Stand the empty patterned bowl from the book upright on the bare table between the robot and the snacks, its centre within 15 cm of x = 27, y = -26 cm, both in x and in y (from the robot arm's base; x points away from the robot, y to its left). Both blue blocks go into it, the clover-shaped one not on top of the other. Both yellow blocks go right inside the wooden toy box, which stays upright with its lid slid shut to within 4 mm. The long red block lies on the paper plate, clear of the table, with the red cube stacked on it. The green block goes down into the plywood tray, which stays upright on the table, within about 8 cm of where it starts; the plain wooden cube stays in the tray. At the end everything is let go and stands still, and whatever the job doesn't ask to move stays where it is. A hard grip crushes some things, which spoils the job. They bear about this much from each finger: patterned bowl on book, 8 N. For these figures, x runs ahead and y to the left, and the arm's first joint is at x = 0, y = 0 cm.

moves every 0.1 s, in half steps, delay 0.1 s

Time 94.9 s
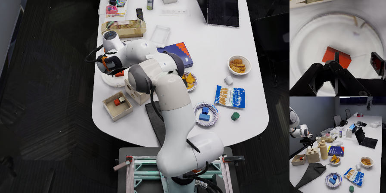C563 R458828455501600496422498437050e514696376

R520458375499386499500
R521460376500386500500
R520460378500384500500
R519460380499386501500
R519462383499388501500
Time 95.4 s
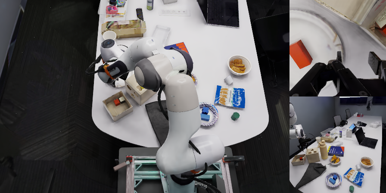C563 R458824436502600494482495402050e520685373

R520468396501400501500
R519474406501412501500
R520484419503430500500
R518492431503442500500
R519512444503462500500
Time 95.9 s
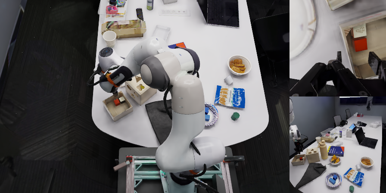C563 R458822421503600493534493406050e524679370

R517530454503478500500
R518532467504488499500
R518532475506492500500
R513522485506496500500
R509512489
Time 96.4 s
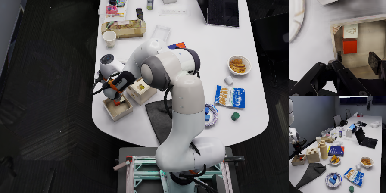C563 R460828416503600493542493410050e524679371

R506504492
R504500493
R504498493
R506498492
R506496495
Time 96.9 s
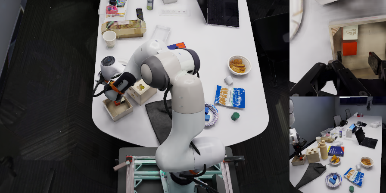C563 R460829415502600495543494410050e524680371

R506494497
R506490500
R504490502
R503492500
R503496500
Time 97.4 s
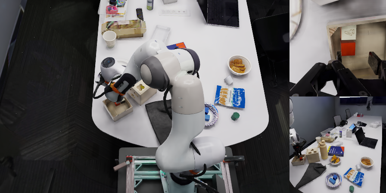C563 R460828415503600496543495410050e524679370

hold
hold
hold
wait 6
R494510505501494501489
R490520510503488503489
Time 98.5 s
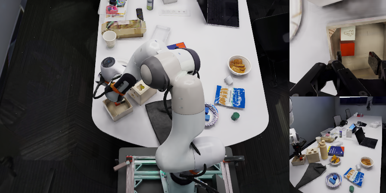C563 R461828415503600496543495410048e523679370

R490536512505488506491
R488552511507490507500
R490558510505494509500
R490560507505496509500
R491550505504498507500
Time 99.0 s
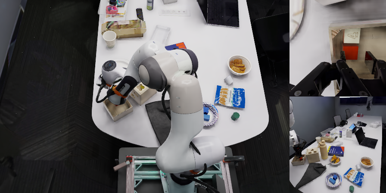C563 R461834415501600500547499412039e522681371

R491542505504500504500
R490530507
R488520508
R488514508
R490514507
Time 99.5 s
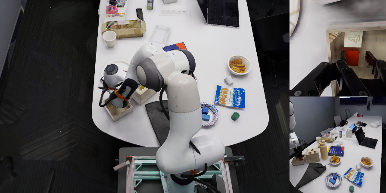C563 R461837415500600501547501412039e520684373

R490514507
R491514505
R494514503
R494514500
R494512500
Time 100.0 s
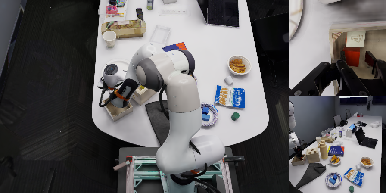C563 R460838416500600502547502412039e520684373

R496512501
R496512501
R496512501
R494512500
R496512498
R496512498
R496512498
R496512498
R499504499
R502496496
R502492493501498504500
R503486492507498507500
R506482489511496509510
R509478486514494509510
R510472485517494509508
R510462485518494508500
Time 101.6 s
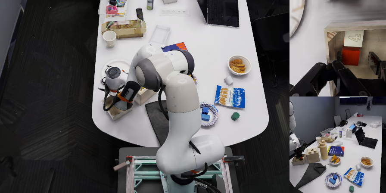C563 R459839415493599508550510414049e518684372

R513458485517496506500
R515456486515498505500
R515458489510500502500
R514462492507500499500
R513466496
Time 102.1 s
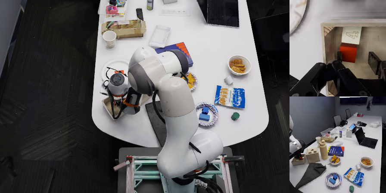C563 R459837414490598515551518416049e514682368

R513468496
R513470496
R511474495
R510480496
R506488497
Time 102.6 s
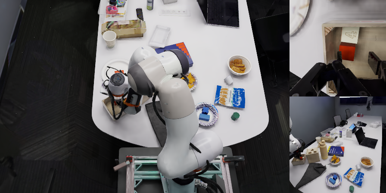C563 R461834414490598517551519416049e513679366

R501496499
hold
R499506501
R499508501
R499508501
R499508501
R499506501
R499506501
R499506501
R499506501
R497506503
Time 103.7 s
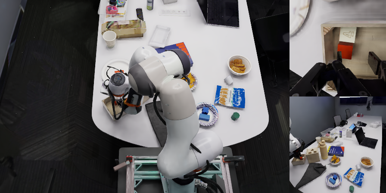C563 R461833413490598516551519416049e514678365

R497504506
R497502506
R497500506
hold
hold
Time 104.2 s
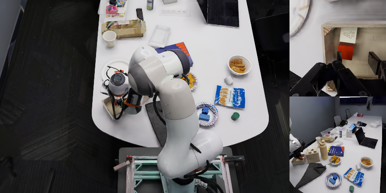C563 R461833414490598517551519416049e514679366

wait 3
R493502504
R487504509501500501500
R484510515
R482518519503500503500
R487524515504500504500
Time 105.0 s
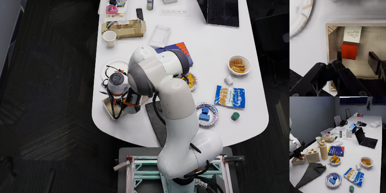C563 R459834415490598517551520416049e513680366

R490530512504500504500
R493532510505500506500
R491530508505500506500
R493526507504500507500
R493522507503500506500
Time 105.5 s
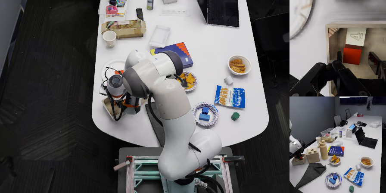C563 R458839416491598519551521416049e509684367

R496512504498500504500
R498504504496500501500
R501498501492502500500
R504496499487502495500
R507496499485502495500
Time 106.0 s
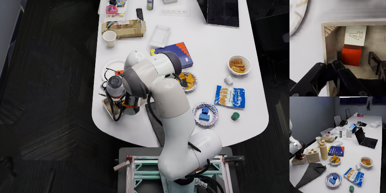C563 R458841416492598516549518415049e510686369

R507494496483502494500
R507496493483502494500
R506496492483502494500
R505498490485500495500
R503500492486500497500
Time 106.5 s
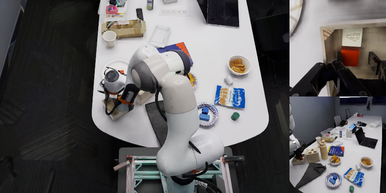C563 R459840415498600508548508412049e517685372

R503502494490498498500
R502504496493498501500
R500504497494498503500
R500504497
hold
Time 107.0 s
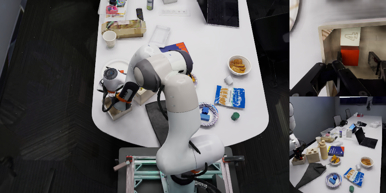C563 R459840414499600504548505412049e518686373

hold
hold
hold
hold
hold
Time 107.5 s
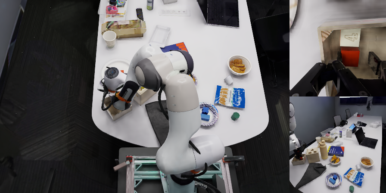C563 R459840414498600503548504412049e519686374

hold
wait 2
R501498501501500499460
R501498501501500499460
R501498501501500499460
R501498501501500499463
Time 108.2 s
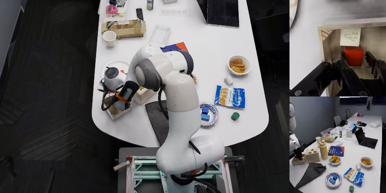C563 R459840414498600503548504412029e519686374

R503498500501500499471
R503500500501500499471
R503500500501500499471
R503500500
R503500500
R503498500
R503498500
hold
